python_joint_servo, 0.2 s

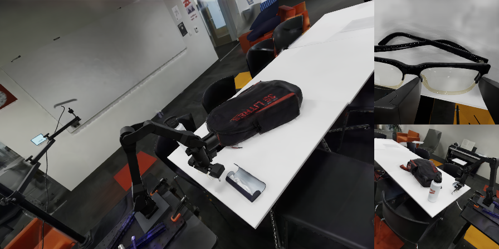R joints -18 117 60 -36 -7 -23, 303 -74 57, -1 13 -99, 10 -99 -13, 51. Camera 69 -692 690, 36 82 -45, 67 -56 -48
arm.servo_j([-0.305, 2.041, 1.051, -0.632, -0.122, -0.405])
arm.gripper.move(0.051)

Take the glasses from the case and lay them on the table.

arm.servo_j([-0.305, 2.105, 1.011, -0.530, -0.123, -0.407])
arm.gripper.move(0.046)
